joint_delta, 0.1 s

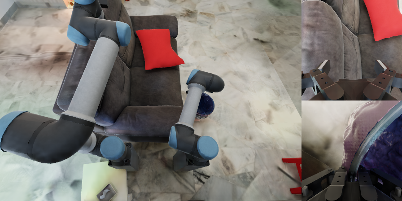R joints -201 -6 63 -124 -96 17, 633 -381 235, -39 4 -92, -56 -80 20, 9. L joints -195 -100 88 -105 -80 -10, 539 292 1107, 47 5 -88, -3 -100 -7, 84. Camera -155 47 1612, 48 0 -87, 0 -100 0

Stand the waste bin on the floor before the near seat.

R501510491497499501496 L500500500500500500499
